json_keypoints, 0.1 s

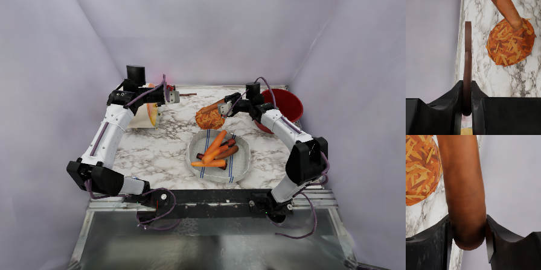R 458 -68 217, 47 73 -49, 51 22 83, 38. L 375 164 330, 48 -78 -40, -75 -13 -65, 10. Camera -110 16 853, 49 3 -87, 7 -100 0
{"right": {"points": [401.1, -155.5, 275.9, 442.8, -74.0, 193.1, 472.7, -61.1, 241.3]}, "left": {"points": [318.1, 257.8, 378.1, 364.2, 162.1, 320.2, 386.5, 165.9, 339.5]}}

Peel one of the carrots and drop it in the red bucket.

{"right": {"points": [477.0, -153.8, 278.7, 530.9, -51.6, 244.8, 535.8, -49.7, 264.1]}, "left": {"points": [340.0, 214.6, 386.2, 406.0, 131.0, 329.9, 415.7, 129.4, 347.3]}}
